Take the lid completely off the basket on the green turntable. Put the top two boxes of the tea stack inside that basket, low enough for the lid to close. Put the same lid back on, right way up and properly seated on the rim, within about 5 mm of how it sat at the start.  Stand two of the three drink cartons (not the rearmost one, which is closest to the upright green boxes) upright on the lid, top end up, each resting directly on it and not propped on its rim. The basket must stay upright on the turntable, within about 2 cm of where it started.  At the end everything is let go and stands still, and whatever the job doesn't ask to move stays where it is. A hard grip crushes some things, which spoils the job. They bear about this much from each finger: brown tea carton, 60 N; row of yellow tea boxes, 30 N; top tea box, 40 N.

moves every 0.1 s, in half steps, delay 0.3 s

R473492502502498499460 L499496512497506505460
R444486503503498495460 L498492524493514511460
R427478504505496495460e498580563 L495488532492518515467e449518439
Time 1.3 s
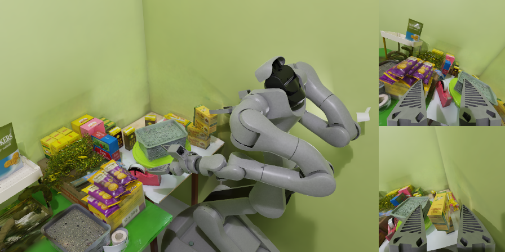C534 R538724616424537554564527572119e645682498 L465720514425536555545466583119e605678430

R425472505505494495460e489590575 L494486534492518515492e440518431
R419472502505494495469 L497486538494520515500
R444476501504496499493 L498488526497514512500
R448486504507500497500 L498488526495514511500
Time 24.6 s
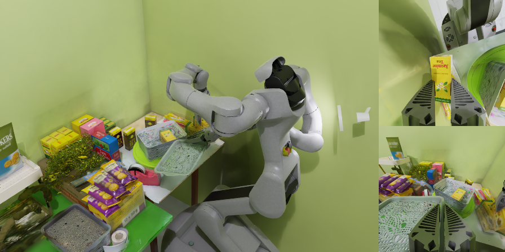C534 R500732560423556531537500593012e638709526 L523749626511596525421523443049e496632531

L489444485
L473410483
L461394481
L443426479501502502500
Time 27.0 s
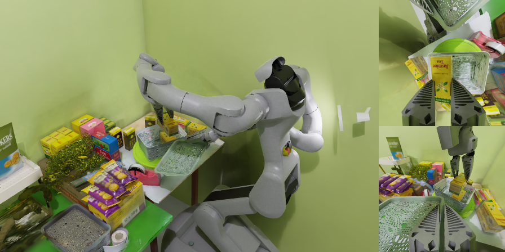C534 R500732560423556531537500593012e638709526 L472731600512597523415522452048e476622510

L480502489500502500500
L480502489
L480504487500502502500e509488506
L484504490e512484511
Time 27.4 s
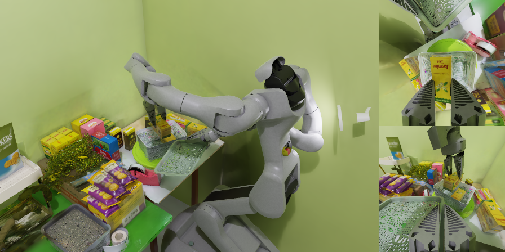C534 R500732560423556531537500593012e638709526 L464731596512597522414521453048e476623510

L479488501
L483490502
L484496496500502500500
L488498497e513490513
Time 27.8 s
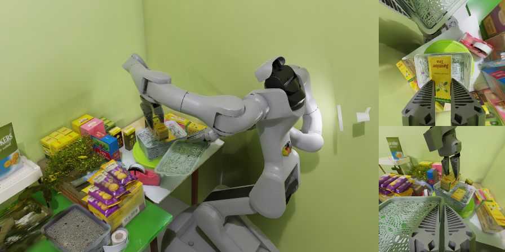C534 R500732560423556531537500593012e638709526 L461733594512597522414521454048e477621511

L493502494e511488513
L487492503
L491492504
L494496501
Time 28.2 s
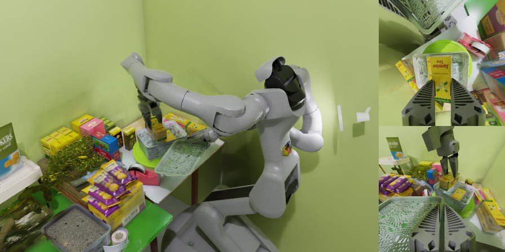C534 R500732560423556531537500593012e638709526 L459733593514597521414522455048e478621512

L494498501
L494498501
L494498501
L496498501
L496498501
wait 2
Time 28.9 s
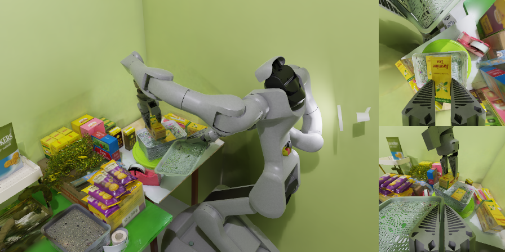C534 R500732560423556531537500593012e638709526 L458732593513597522413522455048e479619512

hold
hold
L501528504
L501558506500502498500
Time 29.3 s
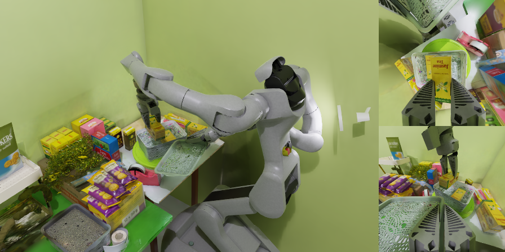C534 R500732560423556531537500593012e638709526 L457732593512597522413521455048e479620513

L506576508
L509578506
L505576503e513536524
L504566501e515532524
L508548510
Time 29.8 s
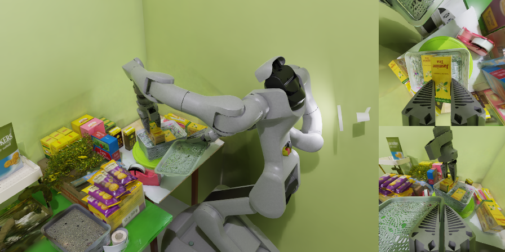C534 R500732560423556531537500593012e638709526 L457742594513597522413522456048e479625515

L505548503
L502548499
L502528500500500498517
L504514501500502498517
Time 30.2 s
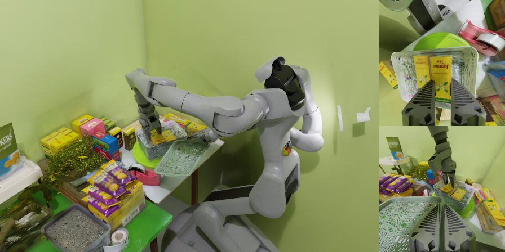C534 R500732560423556531537500593012e638709526 L457754595513597522413522456048e481630518

L502506499500500500510
L503506497
L504502501e503502505
L503502503e506502508
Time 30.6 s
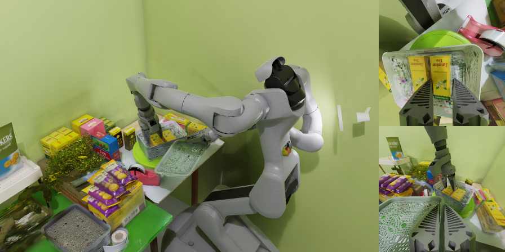C534 R500732560423556531537500593012e638709526 L457758595513597522413522456063e482633520

L501496506
L501470502
L500442500
L495426495501490496500
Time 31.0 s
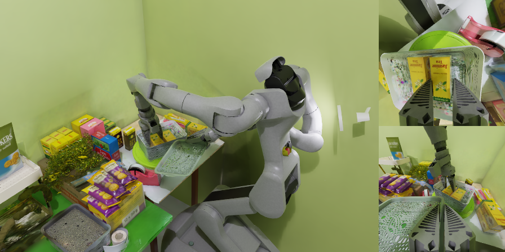C534 R500732560423556531537500593012e638709526 L457759594513597522413522456063e482633520

L494424492502480492500
L490444491501482494500
L488458491502476492500
L492460492503466486500
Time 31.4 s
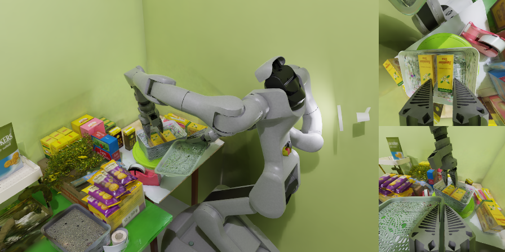C534 R500732560423556531537500593012e638709526 L458748595515596524416525452063e480627517

L482462490505462487500
L482464490505462489500
R500500525501508504490 L482464488505460487500
R500498551502516509490 L484464488505460487500
